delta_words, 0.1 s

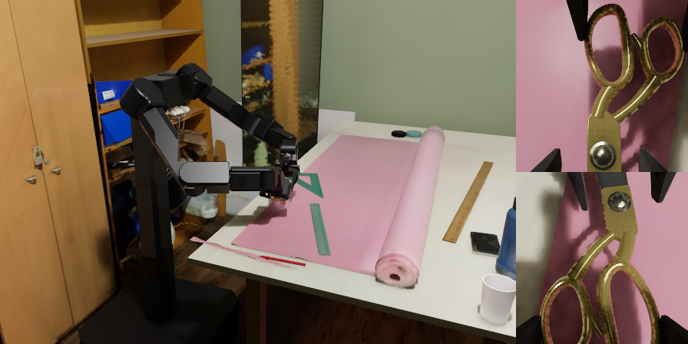R 76 721 1698, 17 77 62, 97 0 -26, 68. L 112 720 1783, -9 76 -64, -99 1 15, 45. Camera 796, 0 34 94, 100 0 0

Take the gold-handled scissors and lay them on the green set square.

R right 0 tipaway 0 close 41 L right 0 close 3
